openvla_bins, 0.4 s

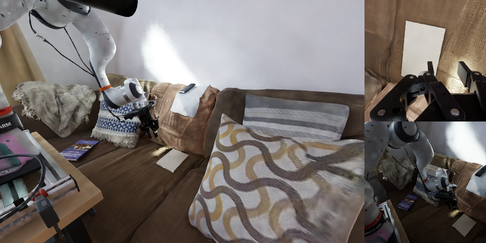R -174 88 872, 34 93 13, -86 25 45, 41. Camera 585, -1 -92 -40

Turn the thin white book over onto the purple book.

149 158 154 124 152 106 164
